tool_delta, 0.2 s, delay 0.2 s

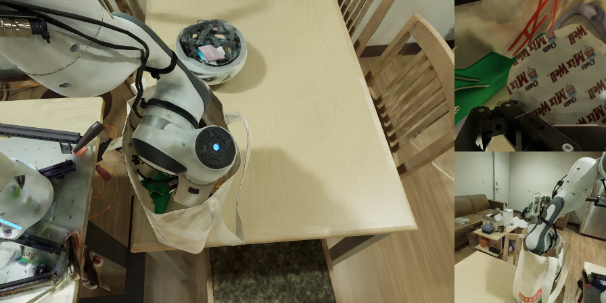R -103 776 339, -24 94 26, 85 6 53, 82. Camera 852, -1 88 47, 100 1 0

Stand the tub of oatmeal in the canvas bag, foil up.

R492505513498496495460
